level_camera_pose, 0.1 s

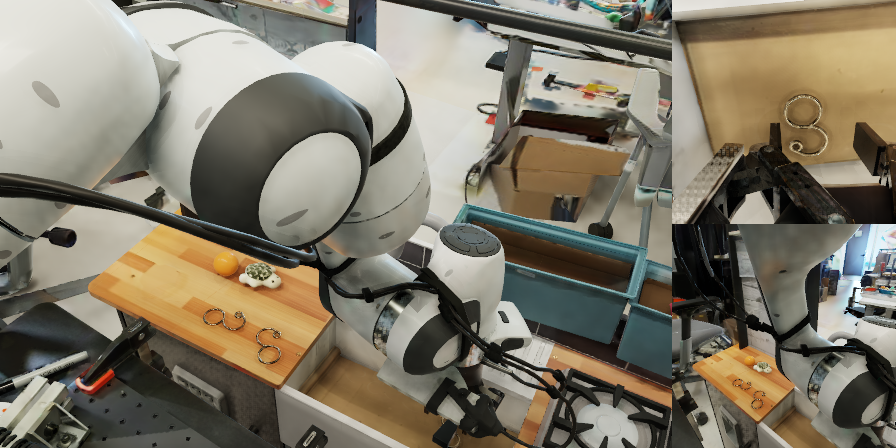R 164 809 520, 4 100 -2, -81 4 58, 58. Camera 882, 0 65 76, 100 0 0
R541702380504600498419504558058

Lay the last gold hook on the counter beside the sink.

R541705380503600498418504557058
